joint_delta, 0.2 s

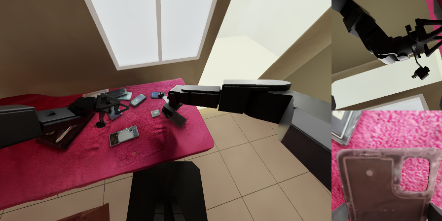R joints -60 16 96 -76 -75 -12 66, 531 -15 34, -7 10 -99, 78 -62 -11, 72. L joints 48 -55 -95 71 -29 62 54, 483 221 181, 0 -100 0, 34 0 -94, 99. Torso joints 61. Base. Camera 220 24 563, 53 -1 -85, 0 -100 1

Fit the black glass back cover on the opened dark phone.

R500527458475457514480490 L500500500500500500500501 B500500500
